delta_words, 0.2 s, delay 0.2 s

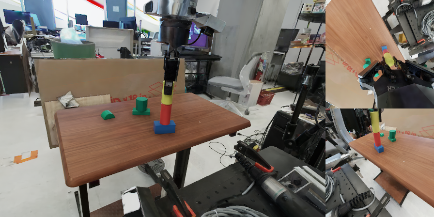R 26 140 456, -1 100 0, -3 0 -100, 30. Camera 274, 3 40 91, 100 -9 0

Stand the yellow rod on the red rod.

R right 1 up 6 tipaway 0 open 24
